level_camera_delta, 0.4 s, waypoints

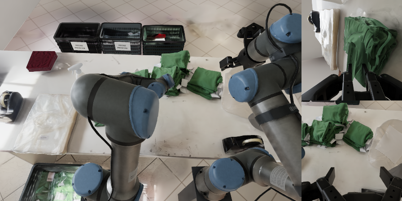R 347 539 529, -2 90 43, 100 -1 5, 88. L -148 858 531, -80 57 -16, 56 82 11, 22. Camera 953, 1 83 56, 100 -1 0

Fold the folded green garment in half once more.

L522465505506500474526
